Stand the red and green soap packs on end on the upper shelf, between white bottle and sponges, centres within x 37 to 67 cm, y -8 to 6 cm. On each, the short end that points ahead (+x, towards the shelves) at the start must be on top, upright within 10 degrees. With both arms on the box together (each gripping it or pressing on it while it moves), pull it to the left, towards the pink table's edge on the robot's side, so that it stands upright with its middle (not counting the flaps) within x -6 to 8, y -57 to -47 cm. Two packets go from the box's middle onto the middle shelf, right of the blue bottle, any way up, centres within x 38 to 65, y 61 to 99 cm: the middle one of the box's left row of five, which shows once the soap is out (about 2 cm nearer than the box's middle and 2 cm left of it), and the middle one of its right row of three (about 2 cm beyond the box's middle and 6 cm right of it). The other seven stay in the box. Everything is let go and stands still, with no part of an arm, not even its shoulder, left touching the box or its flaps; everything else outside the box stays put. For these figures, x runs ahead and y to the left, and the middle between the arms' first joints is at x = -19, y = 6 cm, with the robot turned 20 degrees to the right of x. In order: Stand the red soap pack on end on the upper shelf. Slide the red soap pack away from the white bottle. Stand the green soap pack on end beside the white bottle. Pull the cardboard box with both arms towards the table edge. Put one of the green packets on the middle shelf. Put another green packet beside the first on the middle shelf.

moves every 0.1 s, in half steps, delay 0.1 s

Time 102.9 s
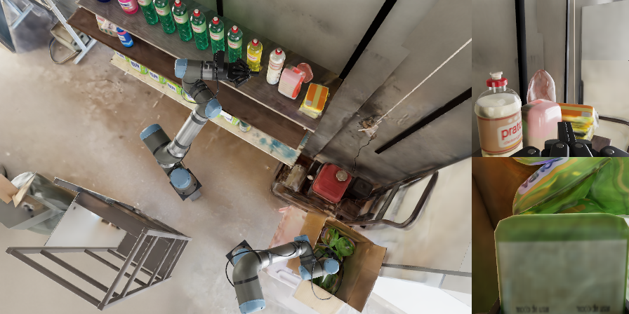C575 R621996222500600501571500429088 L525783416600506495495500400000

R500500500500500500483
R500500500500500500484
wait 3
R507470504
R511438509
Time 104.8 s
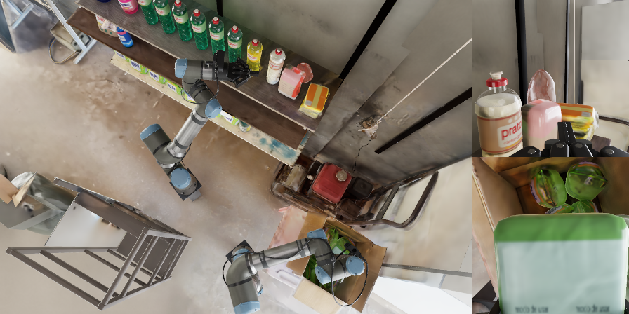C575 R624915233504600506572501430087 L525783416600506495495500400000

R450374608526496478490
R445382615527494476490
R444388623529496475490
R444386623529496472490
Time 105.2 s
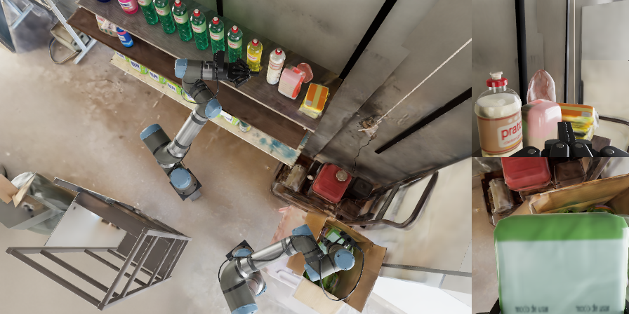C575 R615895253517596522574502433087 L525783416600506495495500400000

R442384621530496473490
R441384620529494472490
R442384621530496473490
R442384621530496473490
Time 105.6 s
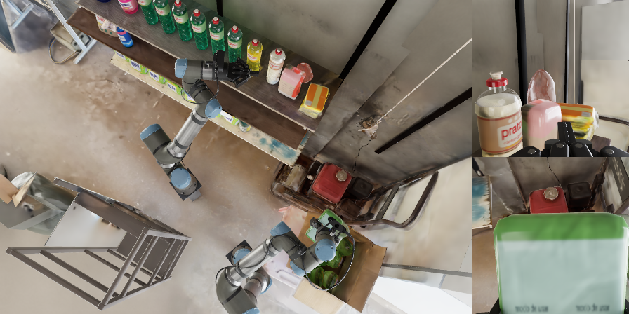C575 R604875276531587539576502435087 L525783416600506495495500400000

R442386621530496473490
R441386620530496473490
R439388621529496475490
R437390621530496476490
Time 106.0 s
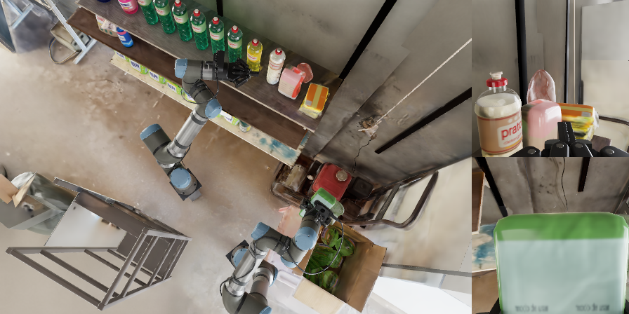C575 R594855298543572554578501437087 L525783416600506495495500400000

R434394624530496476490
R430400625530496476490
R428404627528496478490
R425410629527496479490
